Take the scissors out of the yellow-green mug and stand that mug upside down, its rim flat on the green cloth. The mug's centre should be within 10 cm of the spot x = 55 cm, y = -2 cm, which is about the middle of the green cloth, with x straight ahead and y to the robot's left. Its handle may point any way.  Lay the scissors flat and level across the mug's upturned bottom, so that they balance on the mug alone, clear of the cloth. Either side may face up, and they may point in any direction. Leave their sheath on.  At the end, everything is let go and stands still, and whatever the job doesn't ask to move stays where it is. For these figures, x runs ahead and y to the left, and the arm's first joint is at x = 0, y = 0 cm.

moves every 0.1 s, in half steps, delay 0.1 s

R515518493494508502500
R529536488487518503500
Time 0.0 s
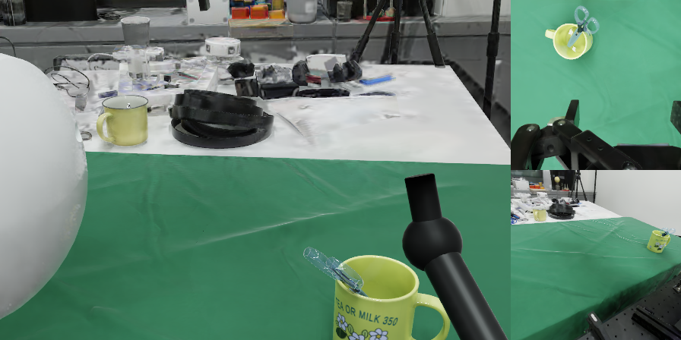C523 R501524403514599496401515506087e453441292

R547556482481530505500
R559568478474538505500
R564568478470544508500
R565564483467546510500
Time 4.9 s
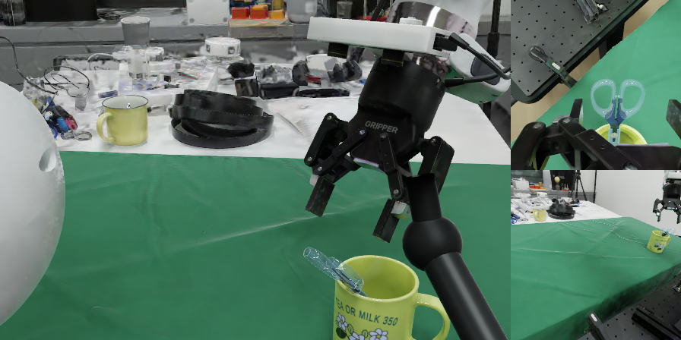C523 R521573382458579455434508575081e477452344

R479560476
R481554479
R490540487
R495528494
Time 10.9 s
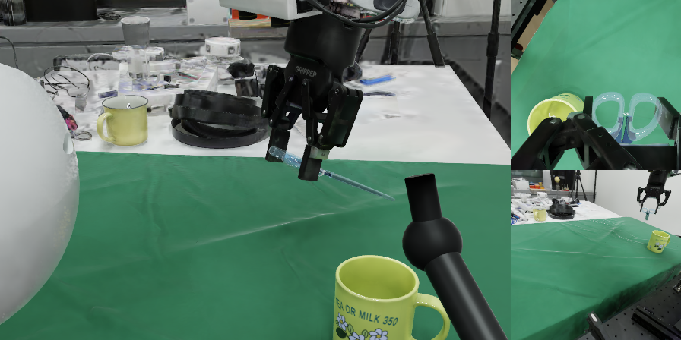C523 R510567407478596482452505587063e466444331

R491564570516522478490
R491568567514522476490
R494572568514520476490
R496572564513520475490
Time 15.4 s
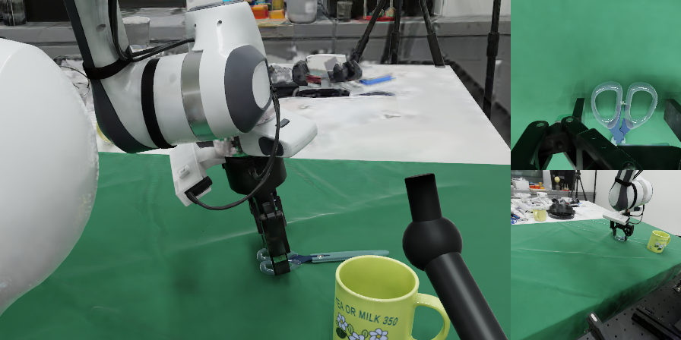C523 R509612436520598503483500599078e461463364

R505354481495512526500
R523344457495516539500
R537346436495518546500
R544384423498516547476
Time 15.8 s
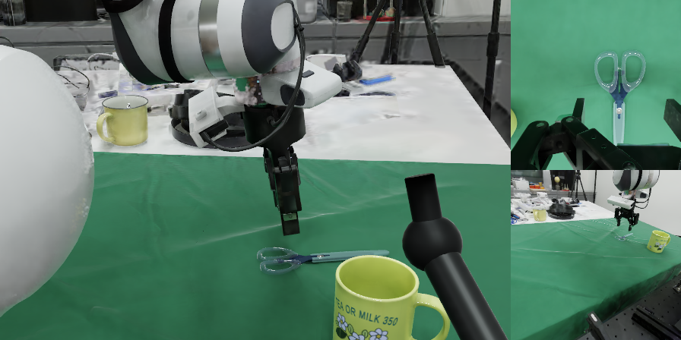C523 R513595435510600500491501600078e465456354

R543422421500514543476
R537452426501512540480
R513476452500506530490
R514486456502506532500
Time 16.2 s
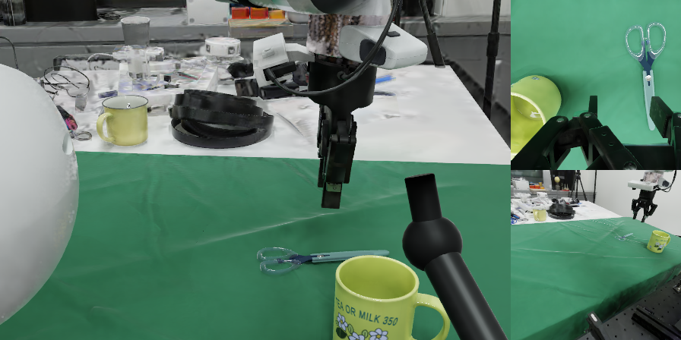C523 R524582422491600499501501600054e470450343

R519488455503508533500
R531488448505512536500
R547490443506512538500
R555494440506514538500
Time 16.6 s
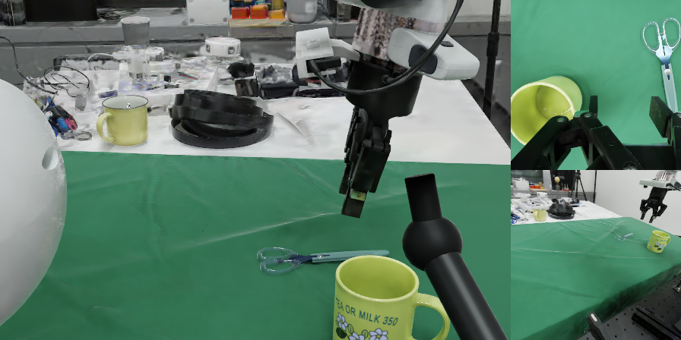C523 R528581415479598500507502600054e474450341

R557498443506514538500
R557502449508512537500
R556504452509512538500
R557504453511512537500
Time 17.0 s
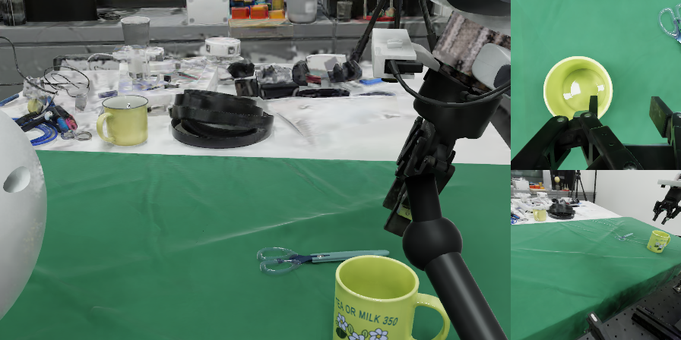C523 R538579403464593504515502599054e481452340

R540504474509508528500
R543506474511508527500
R544506471511508527500
R550506464512510529500
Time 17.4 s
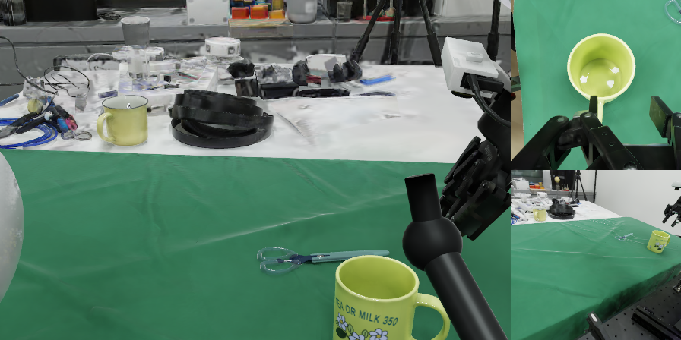C523 R547580393450586509523503597054e490457340

R545506473511508524500
R540516477513508523500
R529522485513506520500
R523526490512506519500
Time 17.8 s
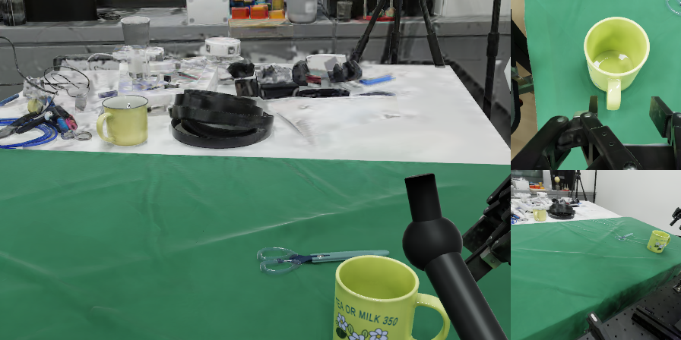C523 R553582385441580515528503596054e498462340

R520524493511504517500
R518520497511504514500
R509516508510502510500
R502514516509502508500
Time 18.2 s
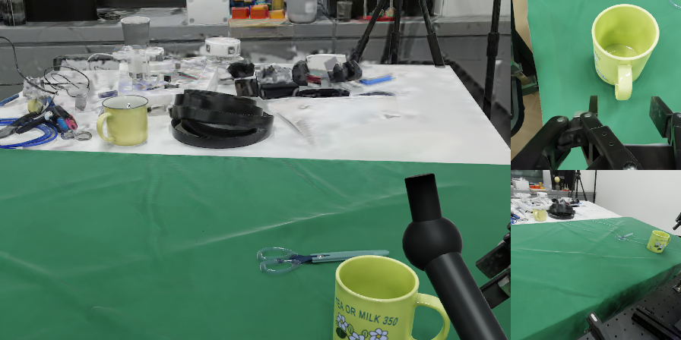C523 R556586381437575518531503595054e503466340

R494510522509500508500
R490510523509500508500
R490512523510502507500
R490512523510502507500
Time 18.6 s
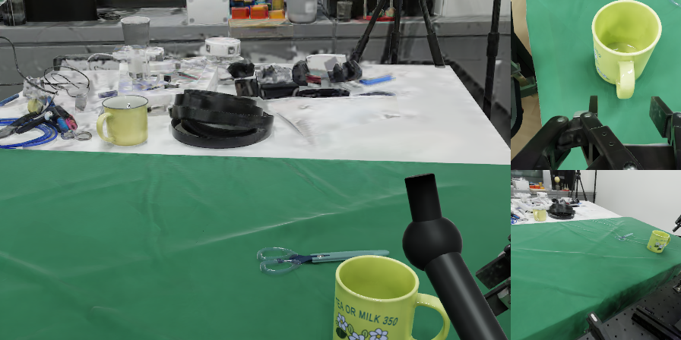C523 R556588381435573520532504595054e505468341

R493506520509500505500
R495502519509500505500
R497496520508500504500
R497494520510500503500
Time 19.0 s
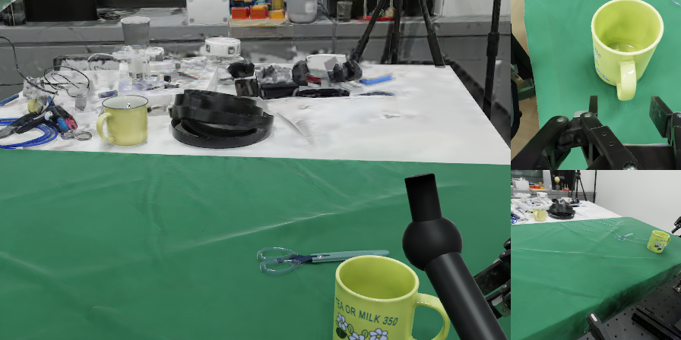C523 R555590381434572520533504594054e506469341

R499494521510500503500
R497494520510500503500
R499496516507500502500
R500498510
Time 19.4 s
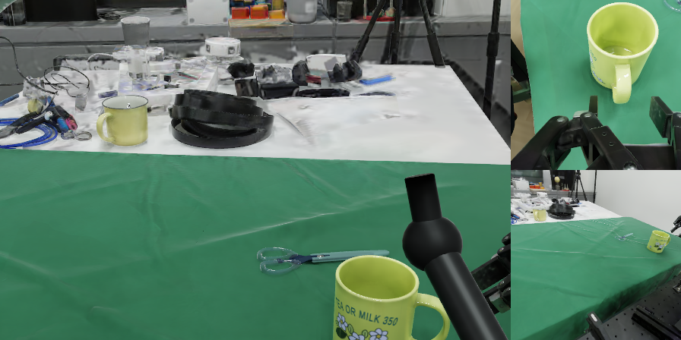C523 R555590383434571522533501594054e506470341

R501500504
hold
hold
hold
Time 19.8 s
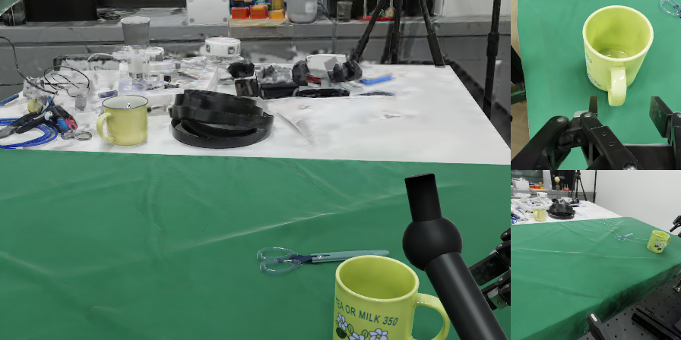C523 R555589384433571523533500594054e506470342

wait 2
R484520505500500500496
R464540512500500500495
R454552515
R449558516
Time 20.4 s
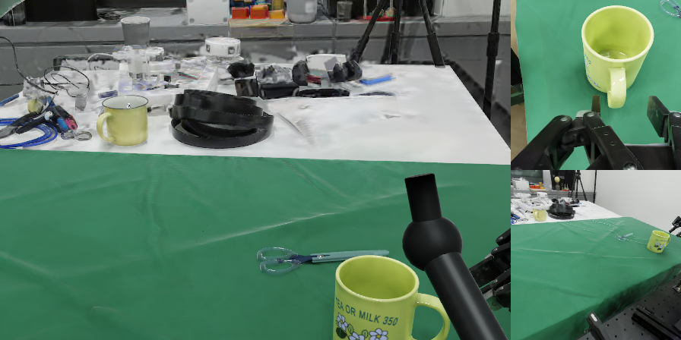C523 R553591385432570524533500594049e507471342

R455550514
R463540511
R475524507
R484512502
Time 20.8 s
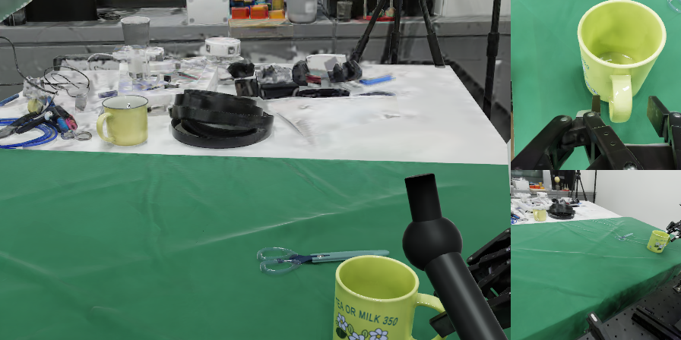C523 R548598387432569523532501595049e506472345

R490506500
R493504500
R490502500500500497460
R490496500500500497460
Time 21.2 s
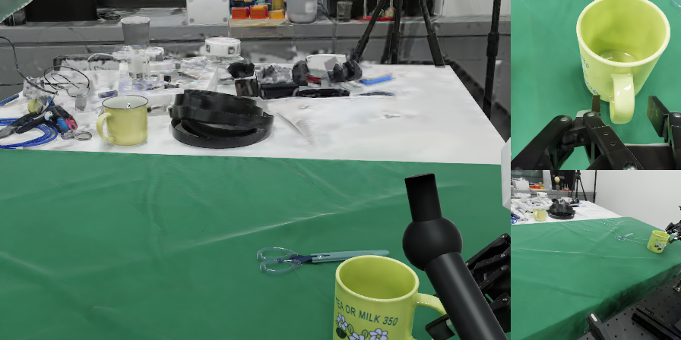C523 R547600387432570523532501595048e506472345

R493492500499500498460
R497490500500500500464
R499492498500500500474
R500496497500500500481
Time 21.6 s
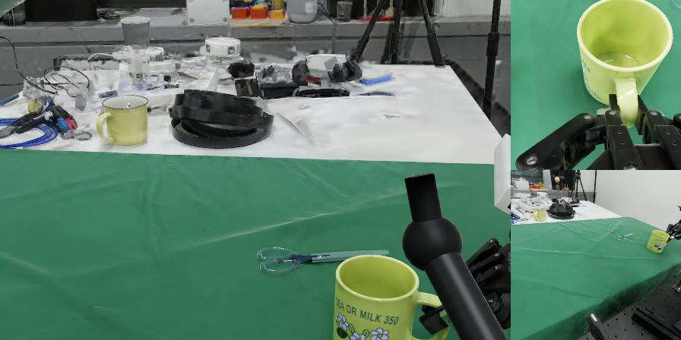C523 R546600387433571523533500595018e505472345

R499496498498500501481
R499496498498500501481
R499496498
R499496498
R499496498
R499496498
R499480498
R499462498
R499440498
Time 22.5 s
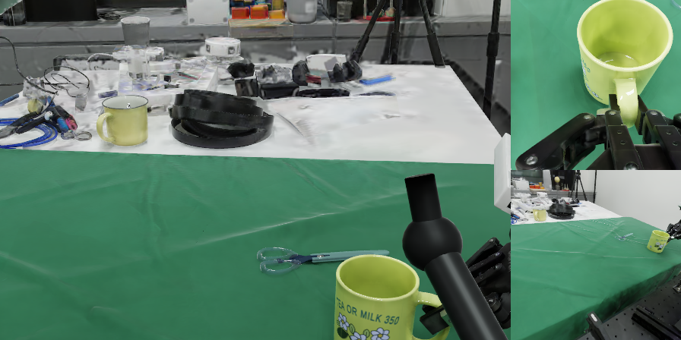C523 R546599387433571523533500595018e505471345

R499424498
R498438497
R496460495
R495482491
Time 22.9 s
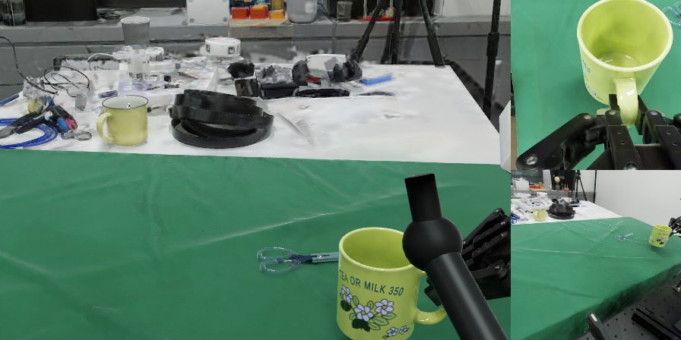C523 R547591388434571523532499595018e503467343

R494498489
R495502491
R498502494
hold
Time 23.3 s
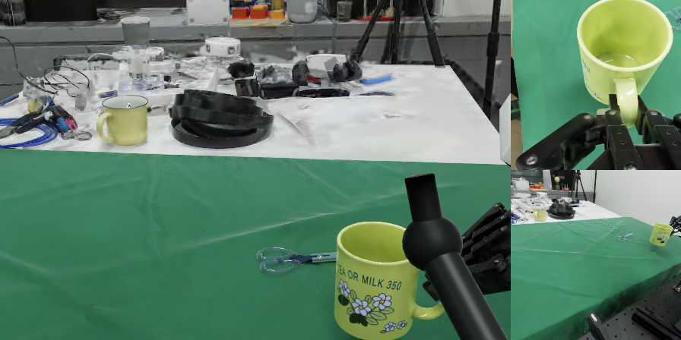C523 R546589387433571523533500594018e502466342

hold
R504500502
R504500505
R504502505
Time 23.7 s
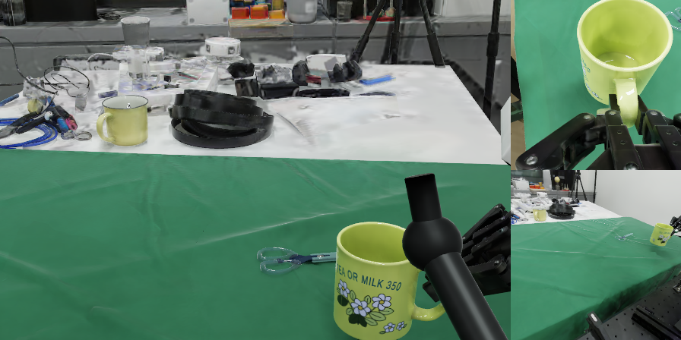C523 R546589387433570523533501594018e502466342

R505502504
R505502504
R506502501
R506502501
R504502502
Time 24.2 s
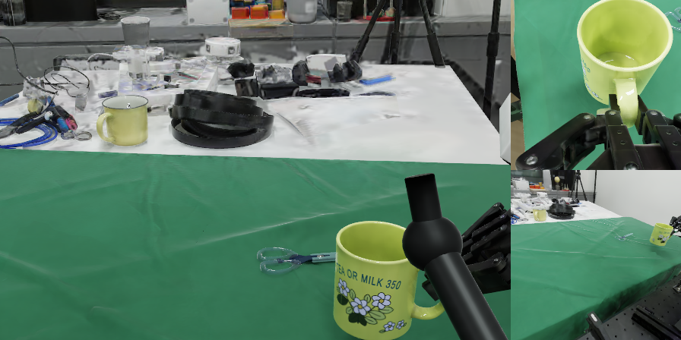C523 R546589387433571523533501594018e501466342

hold
hold
hold
hold
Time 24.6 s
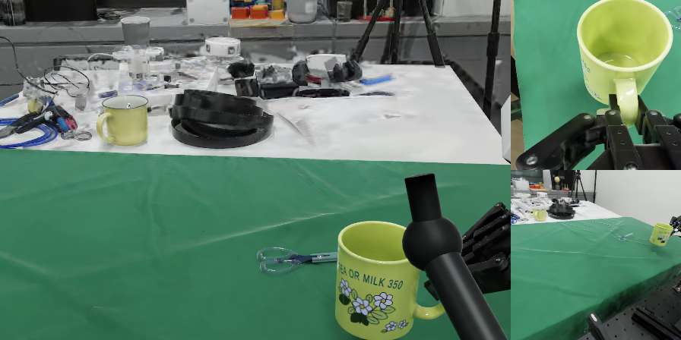C523 R546589387433571523533501595018e502466342

hold
hold
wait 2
R479490519497498490490
R458480537494494479490
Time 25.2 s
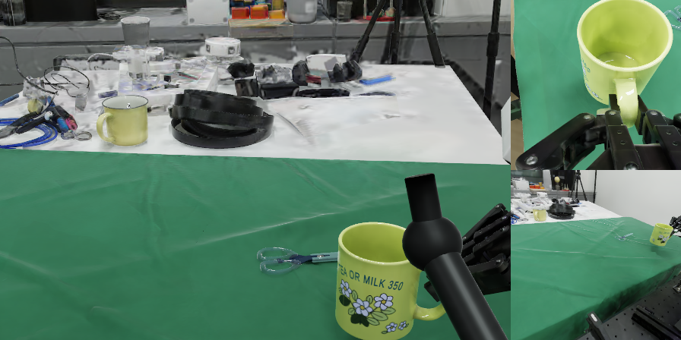C523 R546590387433571522533501595018e502466342

R458480535494494479490
R441470541492492470490
R431464538492492466490
R430466531493494465490
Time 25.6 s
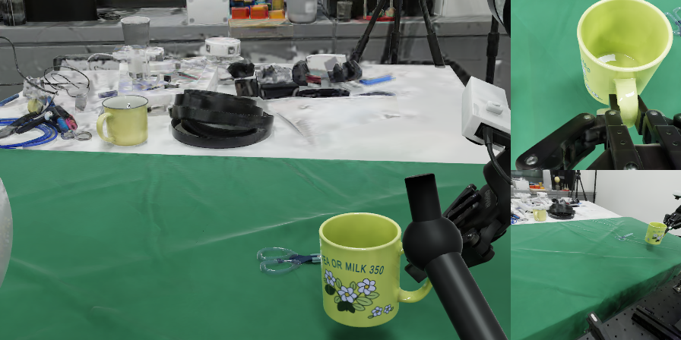C523 R542588395439577517528502596018e495462344

R423462534494494462490
R418462535494492459490
R425468527496492462490
R420468531495492461490
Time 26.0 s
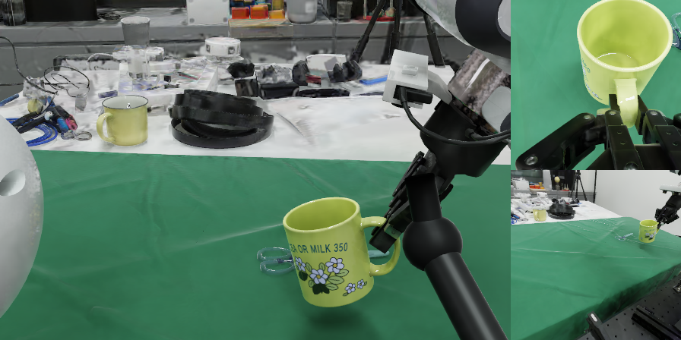C523 R533584403453588509524503597018e484455343

R419470532495492458490
R431474525498492461490
R426474529499490460490
R423474531499490460490
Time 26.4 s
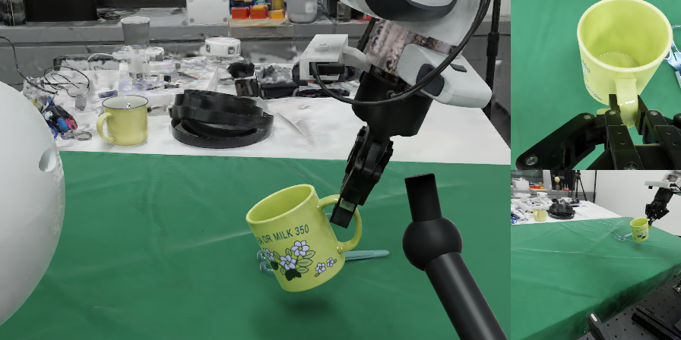C523 R524581410470595503520504598018e474449339

R436478524500490464490
R428476531502490463490
R426476535502488460490
R436478529503488465490
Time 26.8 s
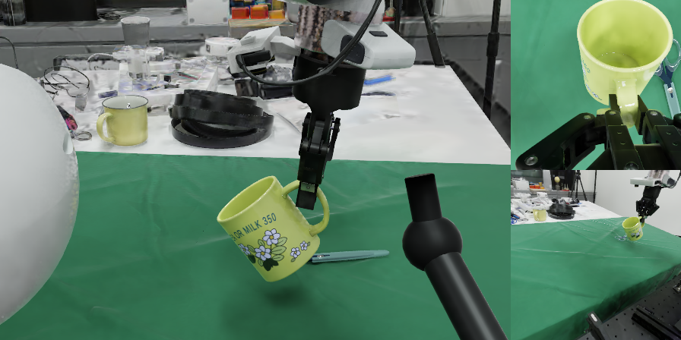C523 R515579416488599497516504599018e467446337

R427478533505488464490
R424478536505486461490
R433480531506488465490
R422482537506486465490
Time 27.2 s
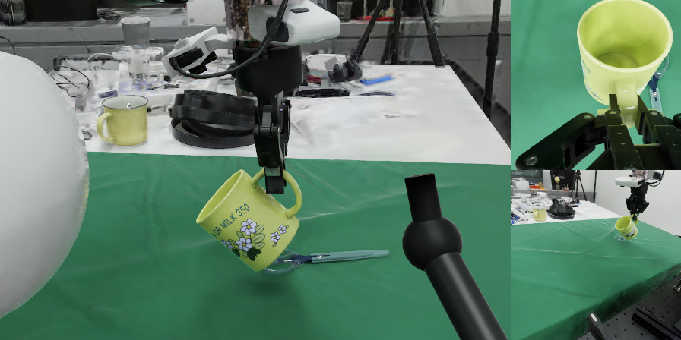C523 R506578422508599494512505599018e462445336

R419482539506484465490
R427482536507484470490
R419484539506484468490
R418486541504484466490
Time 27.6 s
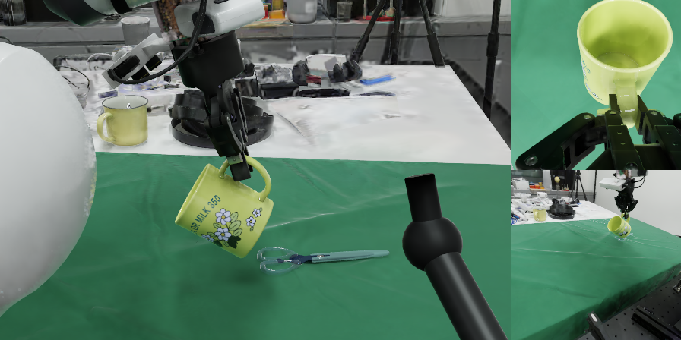C523 R497576429527596496508502600018e458445336

R426486539501486469490
R421490545501484469490
R420496554502484466490
R425500553500484467490
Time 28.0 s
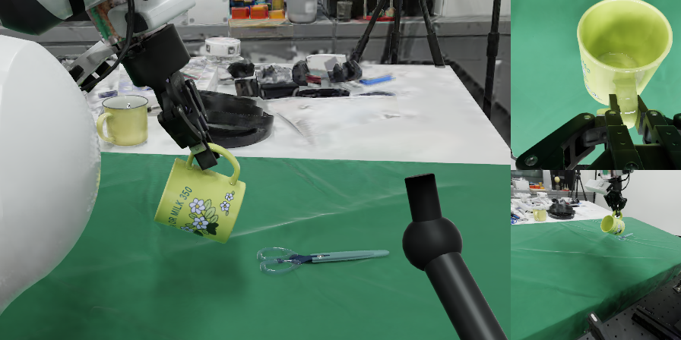C523 R487574433544590498503501600018e454446338

R419514555500484467490
R416526557499484466490
R419532555500484467490
R427552549500484470490
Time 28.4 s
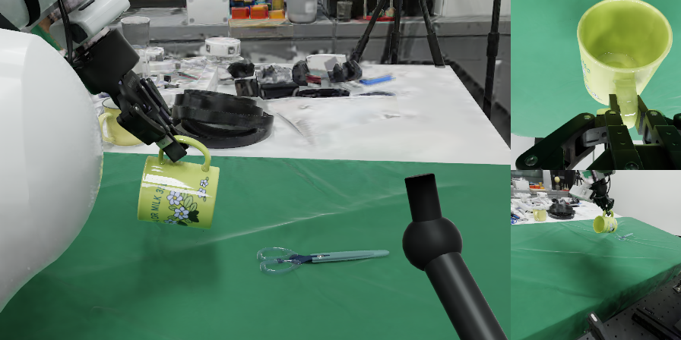C523 R476574440559580501499500600018e448449345

R438566540499484473490
R456556529498488481490
R472552519497490490490
R481546512496492495490
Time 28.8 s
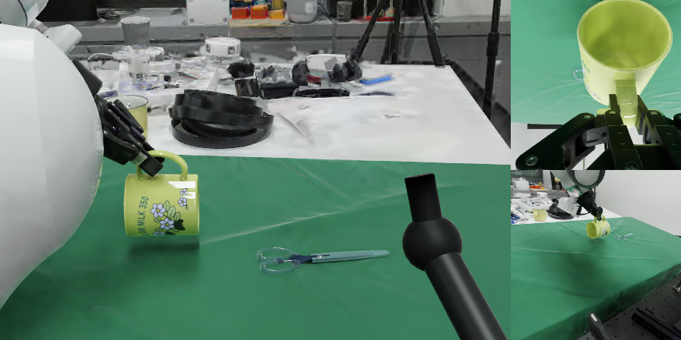C523 R469582445570572504495499600018e442455354

R486536508497492500490
R486530505496492501490
R485522504497490502490
R484516502497490502490
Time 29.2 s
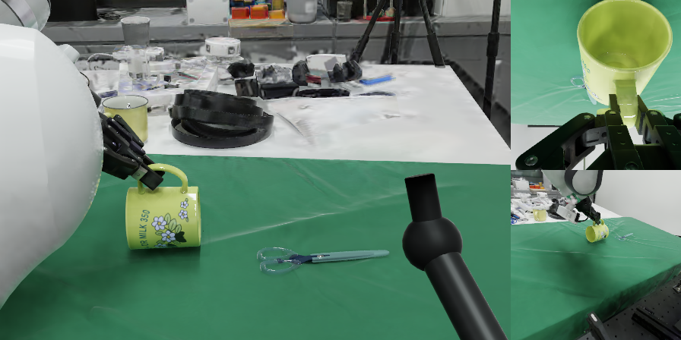C523 R469586446571570504496499600018e441458358

R484512502497490502490
R482510503495490504490
R482510503495490504490
R483510501495490504490
R483510501495490504514
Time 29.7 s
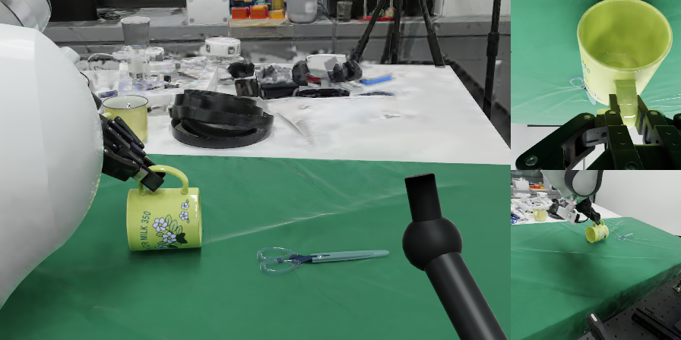C523 R469587446571570504495499600018e441459358

R484508499495492504511
R490504497497494502511
R495504496
R498504494
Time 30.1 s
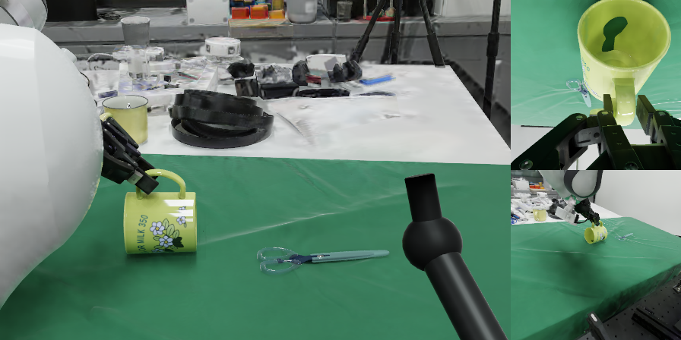C523 R467587447571570506492500600029e440459358

R501502494
R501502494
R502502493
R502502493
R502502493
